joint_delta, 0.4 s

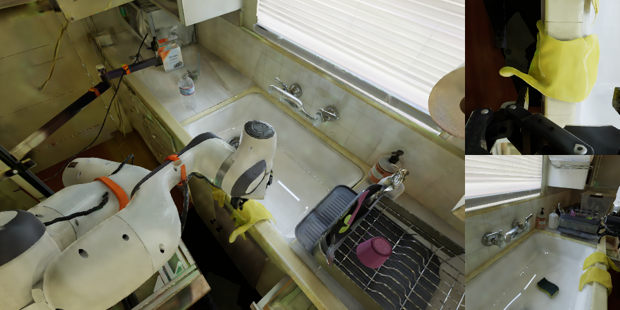R joints -138 61 109 -151 -61 108 102, 329 -199 280, 0 0 -100, 100 2 0, 89. Camera 60 -463 1006, 36 50 -79, 81 -59 0

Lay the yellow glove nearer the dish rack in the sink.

R556474373496412576528501
